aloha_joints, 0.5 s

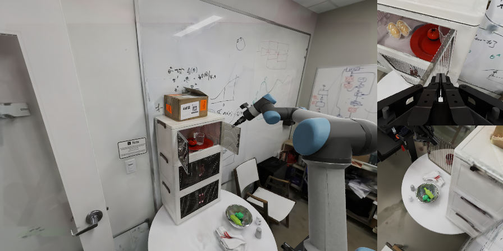R joints -214 -69 72 -120 -53 -49, 756 -173 775, 64 30 -71, 41 -91 -1, 1. Camera 33 616 1107, 83 -47 -31, -50 -87 -1
[-3.740, -1.206, 1.254, -2.094, -0.921, -0.860, 0.02]

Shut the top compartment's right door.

[-3.677, -1.257, 1.337, -2.207, -0.987, -0.729, 0.01]
